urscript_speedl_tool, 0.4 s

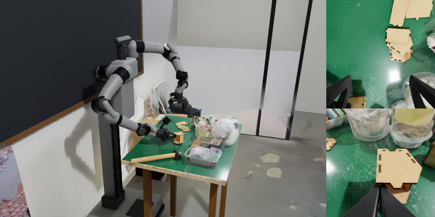R 70 781 1637, 86 36 36, 38 0 -92, 2. L 102 690 1846, -1 100 1, 94 1 35, 75. Camera 832, 0 34 94, 100 0 0

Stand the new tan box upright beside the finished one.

speedl(in_tool([0.021, 0.017, -0.004, 0.15, -0.51, -0.32]), a=5) # right
rq_move(255) # right
speedl(in_tool([0.000, 0.000, 0.000, 0.00, 0.00, 0.00]), a=5) # left
rq_move(40) # left
